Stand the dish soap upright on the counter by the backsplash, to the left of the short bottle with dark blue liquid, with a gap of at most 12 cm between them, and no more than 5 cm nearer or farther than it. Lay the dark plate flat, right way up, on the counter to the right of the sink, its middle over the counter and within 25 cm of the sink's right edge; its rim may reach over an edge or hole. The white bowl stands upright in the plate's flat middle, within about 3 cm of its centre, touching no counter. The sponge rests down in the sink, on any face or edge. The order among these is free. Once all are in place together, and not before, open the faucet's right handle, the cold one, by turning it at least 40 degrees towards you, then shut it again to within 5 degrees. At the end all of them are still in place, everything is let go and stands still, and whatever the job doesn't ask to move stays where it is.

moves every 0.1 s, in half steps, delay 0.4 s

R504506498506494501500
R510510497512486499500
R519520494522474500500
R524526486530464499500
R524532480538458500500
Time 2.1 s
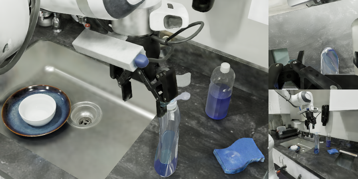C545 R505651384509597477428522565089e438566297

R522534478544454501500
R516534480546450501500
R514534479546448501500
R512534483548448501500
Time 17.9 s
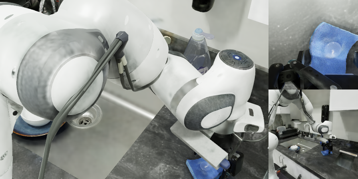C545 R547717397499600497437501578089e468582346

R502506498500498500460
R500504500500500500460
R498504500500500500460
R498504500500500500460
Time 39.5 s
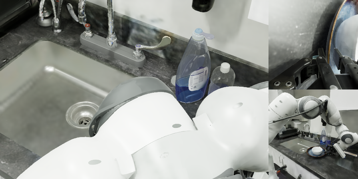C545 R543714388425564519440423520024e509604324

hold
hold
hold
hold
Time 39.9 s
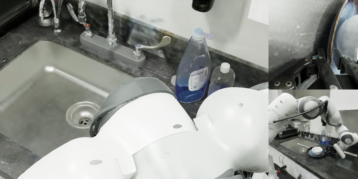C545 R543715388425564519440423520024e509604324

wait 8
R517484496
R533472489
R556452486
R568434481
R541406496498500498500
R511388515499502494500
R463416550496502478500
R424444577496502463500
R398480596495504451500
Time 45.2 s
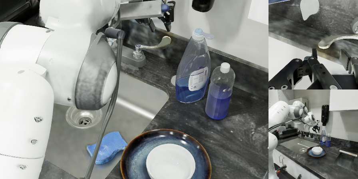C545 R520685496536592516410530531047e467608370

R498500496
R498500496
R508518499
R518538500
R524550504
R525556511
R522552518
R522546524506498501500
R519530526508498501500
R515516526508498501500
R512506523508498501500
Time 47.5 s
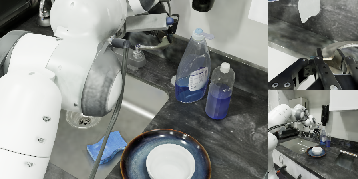C545 R523695497536592516410530531031e469614373

R506500501
R506500501
R506500501
R506500501
R506500501
R506500501
R503500488502510500490
R500500476502518500490
R496500461502532500490
R490502445500544500490
R483502434498556500490
R475502425496564500490
R468502422494570501490
R462504422494572501490
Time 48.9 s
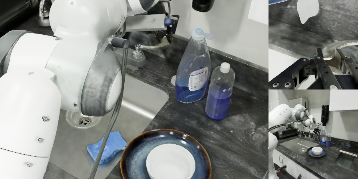C545 R523695497537592515413528540029e468613373

R455504425494572503490
R451504429494572503490
R448502436493566505490
R446502442491562507490
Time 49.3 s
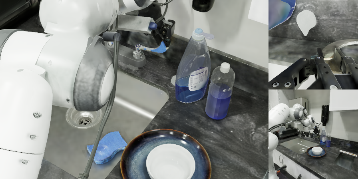C545 R521695491541591505428528563029e465612373

R449504451491554507490
R450504455491546507490
R457504463491534507490
R465504468491522507490
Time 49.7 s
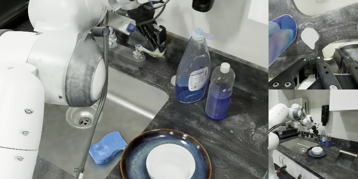C545 R517695486541591494451528583029e462613375

R469504471491514507490
R471504473493510507490
R471504473493510507490
R471504473493510507490
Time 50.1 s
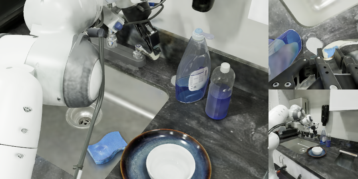C545 R515695483539591487465528589029e460615376

R472504475493508507490
R476504477491504507490
R478504478491502505490
R478504478491502505490
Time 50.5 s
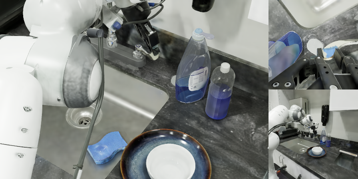C545 R514695483538591486467527590029e460616376

R478504478491502505490
R480504478491502505490
R480504480491500505490
R480504480491500505490
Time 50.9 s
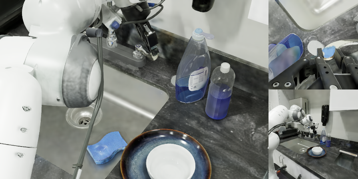C545 R514695483538592486468527591029e460616376

R480504480491500505490
R480504480491500505490
R480504480491500505490
R480504480491500505490
R480504480493500505490
R480504480493500505490
R480504480493500505490
R497504490493492505490
R512504497491482505490
R529504511491468505490
R546504527494458503490
R553504536496448502490
R554504544500440502490
R553506552502434500490
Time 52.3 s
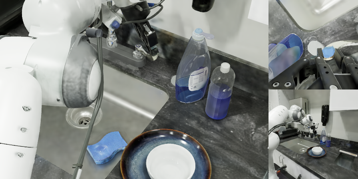C545 R514695483537592486464529589028e460617377

R550506557504430498490
R546506561506430497490
R540506562508430497490
R534506562510434497490
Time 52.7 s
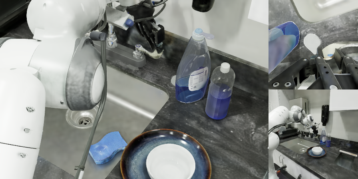C545 R518694486537592491442531576028e462618377

R528506561510440497490
R523506555510448497490
R519506550511456495490
R516506540511468495490
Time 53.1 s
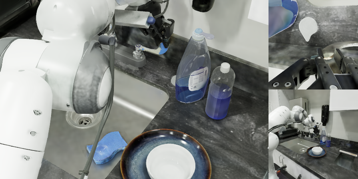C545 R522694493537593504419530550028e465618376

R515506532511480495490
R513506527511486495490
R511506525511490495490
R512506523511492495490
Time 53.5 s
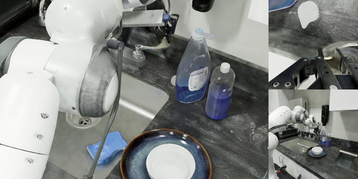C545 R523694497535593510411529536028e467618375

R512506523511492495490
R512506523511492495490
R512506523511492495490
R512506523511492495490
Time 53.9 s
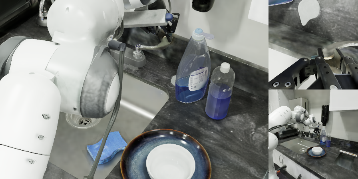C545 R523694497535593511410529534028e468618375

R512506523511492495490
R512506523511492495490
R512506523511492495490
R512506523511492495490
R509506509511492495490
R506506497511492495490
R506506497511492495517
R506506497508494497517
R506506497506496497517
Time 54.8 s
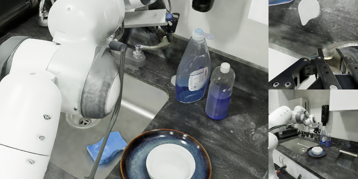C545 R523694497535593511410529533028e468617374

R508502499504496496511
R510488503507498495500
R510480505507498495500
R508480503506500497500
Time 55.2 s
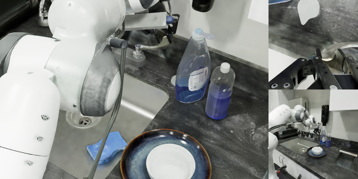C545 R523697496534593514410529532042e468615373

R504482496
R502488496
R500496496
hold
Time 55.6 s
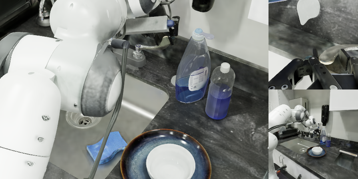C545 R524697497536592516410530531045e469614373

R498504500
R500504502
hold
R494480499
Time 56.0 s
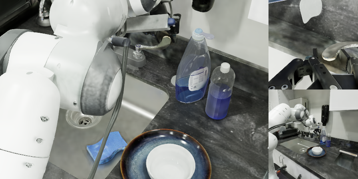C545 R524695496536592517410529532045e469613372

R484458494
R470438481
R456428463
R447438444
R443452432
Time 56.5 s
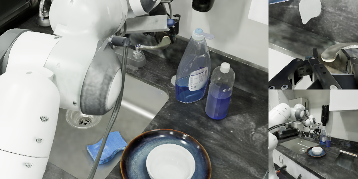C545 R523693497536592517410529532045e468610371

R458472441
R474488459
R491498475
R499502488
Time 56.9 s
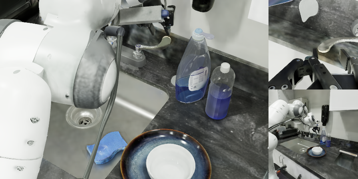C545 R517684493536592518410529532045e466603367

R503502494
R504500498
R506498501
R506496501
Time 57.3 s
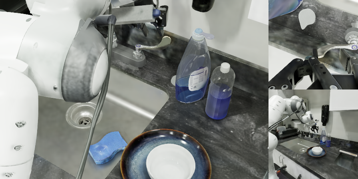C545 R514683488535592517410529532045e464597363

R504496500
hold
hold
hold
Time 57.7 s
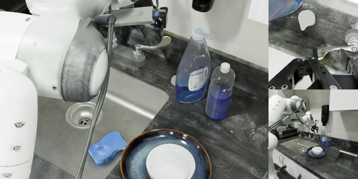C545 R514683488536592517410529532045e464596363

hold
hold
hold
hold
